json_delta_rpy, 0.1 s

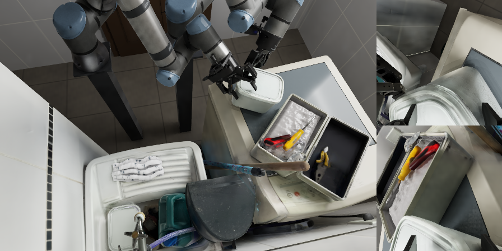R 335 389 374, 61 52 -60, -8 -72 -69, 78. L 251 426 367, 41 -43 -80, -39 71 -58, 79. Camera 738 87 1122, -39 7 -92, 19 98 0

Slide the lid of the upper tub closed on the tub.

{"right": {"position": {"x": -0.2, "y": 0.1, "z": -1.1}}, "left": {"position": {"x": 0.2, "y": -0.2, "z": -0.8}, "grip": 0.89}}
